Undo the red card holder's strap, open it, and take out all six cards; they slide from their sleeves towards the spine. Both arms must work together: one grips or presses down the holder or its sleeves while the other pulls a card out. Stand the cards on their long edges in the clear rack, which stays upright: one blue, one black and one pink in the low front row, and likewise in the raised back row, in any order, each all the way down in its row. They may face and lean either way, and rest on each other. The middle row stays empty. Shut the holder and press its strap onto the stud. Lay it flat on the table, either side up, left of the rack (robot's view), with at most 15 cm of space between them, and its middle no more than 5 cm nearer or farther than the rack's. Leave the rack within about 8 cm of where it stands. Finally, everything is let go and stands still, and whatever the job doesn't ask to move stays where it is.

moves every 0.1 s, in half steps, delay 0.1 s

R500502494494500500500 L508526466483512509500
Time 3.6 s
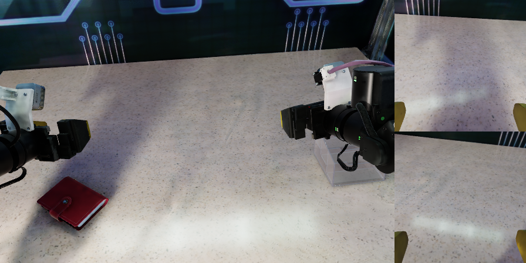C541 R554601384479540589597496525096 L432597373530536589595482475096

R503504488486500497500 L514552433469522518500
R503486482478500497500 L524554379456540529500
R503460480476500495500 L526546337450554537500
R506440464464500492500 L521534327453556539500
R510446442449498487500 L517536327453556541500
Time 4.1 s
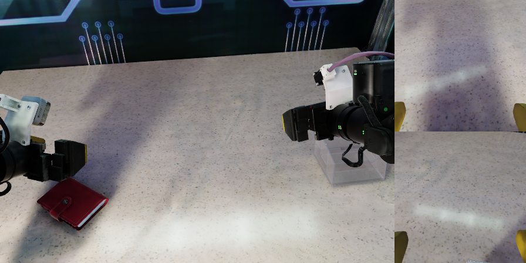C541 R555598381480551584597497525096 L434599356535555576592494461096

R514460411425498481500 L508548364458542531500
R515474385407496476500 L498548400466530524500
R516476371397496474500 L497528446481518513500
R519472361394496471500 L500508474492510505500
R520472367396496471500 L503494490500506500500
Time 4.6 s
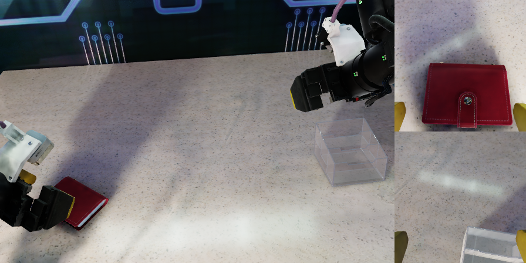C541 R555584372484578561596498528096 L434607340536572559586499448096

R520476371398496470500 L502490496
R517482393413496475500 L502488498
R513478415431496480500 L502490498
R512484441457498485500 L502490498
R508488462477498491500 L502490498
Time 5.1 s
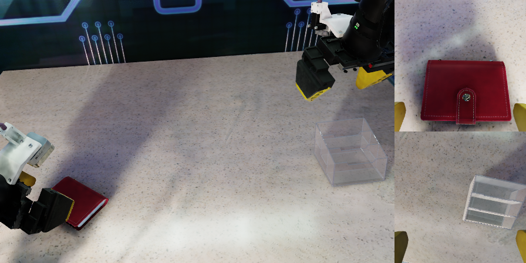C541 R555576362493598519595501531096 L434607339536573558585500448096

R508492470484498493500 L504492498
R507492480490500493500 L504492500
R507492484492500496500 L504494502
R507492484492500496500 L502494504
R505492484492500496500 L500494504
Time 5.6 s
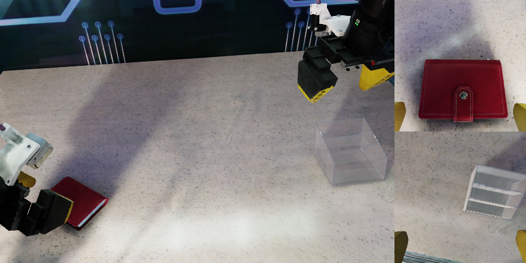C541 R555576360494599516595501531096 L434607338537573558585499447096

R505492484492500496500 L500494506
R505494486494500496500 L500496504
R505498488494500496500
R502500492
hold
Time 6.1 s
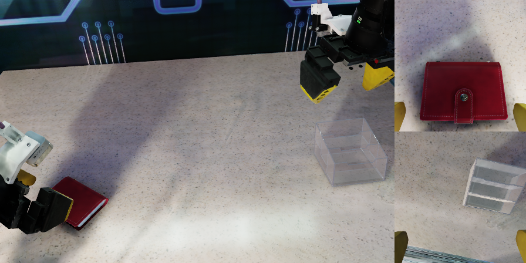C541 R556575358496599512595500531096 L434606339538572558584499446096

hold
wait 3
L499502512504496500500
L501504524508494502500
L506520528510494503500
L512538529508492502500
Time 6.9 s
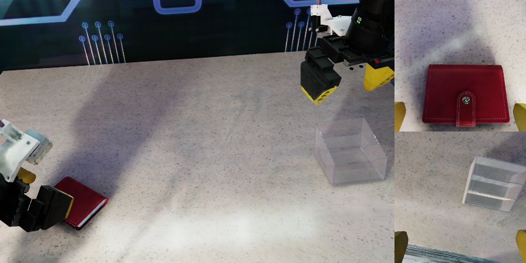C541 R556575358497599512595499532096 L434605340537571560585500447096

L513552515502494502464
L510558503496494502464
L502544498498494502465
L500534494498496502483
L500524494498496502491
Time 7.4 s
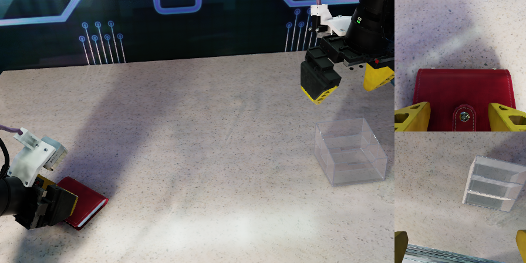C541 R556575358497599512595499531096 L437612343537571560585500447044

L500522492
L498522492
L499522490
L499522490
L499522490
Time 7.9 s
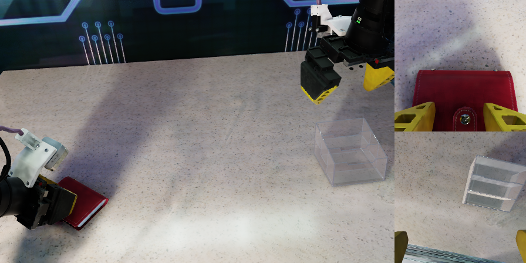C541 R556575358497599512595499531096 L437613343537571560585500448044

L499520490
L498512494
hold
hold
L500502498498500500460
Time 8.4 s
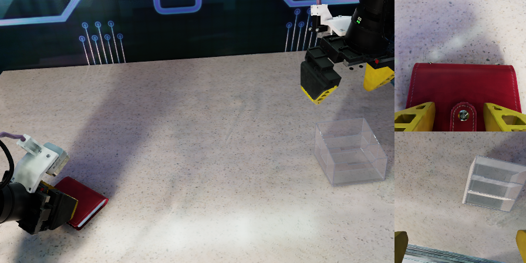C541 R556575358497599512595499531096 L437615342535572560586500449044

L500502498498500500460
L500502498498500500478
L500502498498500500480
L500502498498502500480
L500502498498502500480
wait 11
L502502496
L502502496
R478502505509488511500 L503500490496502500490
R455504509517476519500 L503496484492502500490
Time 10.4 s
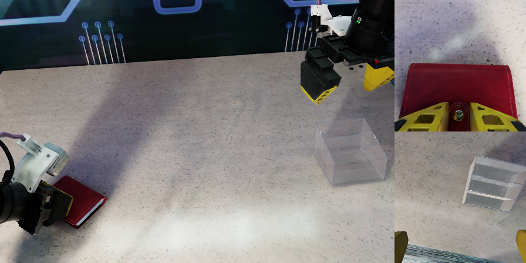C541 R556575358497599512595499531096 L437615342535572560586500449020

R418508497528454532500 L511480481492512500490
R387510481537436544500 L517462481494520500490
R366504466545420553500 L539456482500544498490
R356498465552414559500 L559450490508566497490
R354498467554410561500 L575454493512588495490
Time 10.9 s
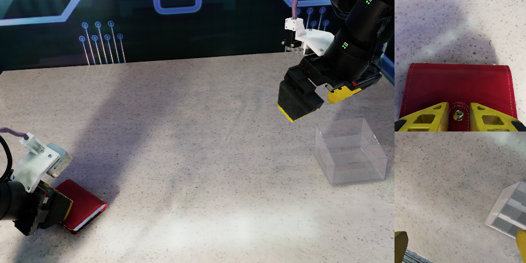C541 R539581353471593522578510562096 L440612339543575550577498437020

R352500465554408563500 L585464491512600493490
R352496465556410564500 L587472485510606493490
R352492461556410566500 L589472479509608491490
R362490459552416563500 L585470481509602489490
R372488460548422559500 L579470485507592488490
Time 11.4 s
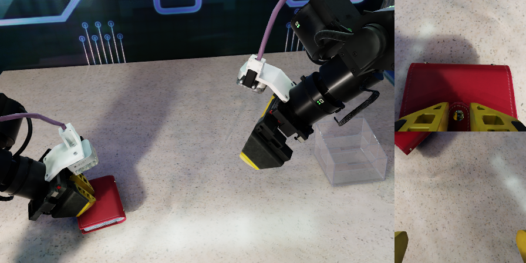C541 R515588343434574515533510594096 L454611340564575517528498404020

R391492473541442551500 L561474488505568488490
R407500484531460542500 L547476487501548490490
R406510500524478540500 L529480488499526490490
R395514512520490539500 L521480491499514490490
R379536509514494539500 L516490493499506490490
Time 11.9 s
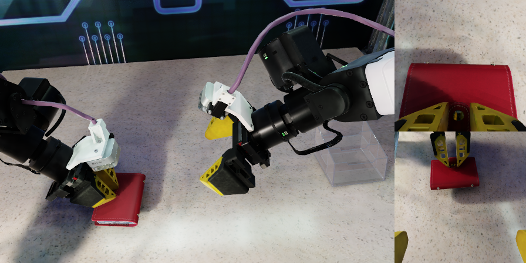C541 R496593340418557508509499600096 L461610341566575500499501400020

R373550504510498539500 L514496497499504490490
R392554503506500532500 L514508495499504490490
R414548503504500526500 L514516497499504490490
R449520507507502520500 L514516493499504490490
R471498508507502514500 L513516489499504490490
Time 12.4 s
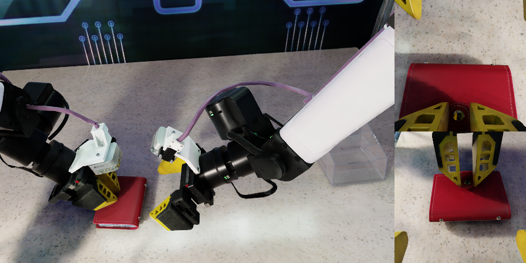C541 R477611337414551502505505600096 L461614341566575499499500400020

R483478509509502515500 L513506487499504490490
R487476509509500513500 L511504485497504492490
R490480505507500510500 L509502485496504494490
R494484504507500508500 L507502482496504494490
R494486504505500508500 L507502484496502496490
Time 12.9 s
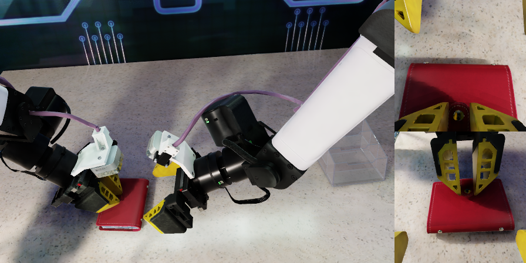C541 R476611338413549503506503600096 L461614341568573499499500400020

R494486506505500508500 L507502484496504496490
R496488504506500506500 L505502486
R498494502 L505502488
L505500490
L502500492
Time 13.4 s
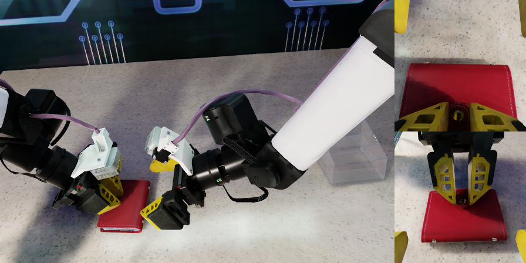C541 R475608339411545505506500600096 L462615340569572498497500400020

R504504496 L500500494
R504506496 L500500496
R504506496
R504506496
R504506496
R504506496
R502504496
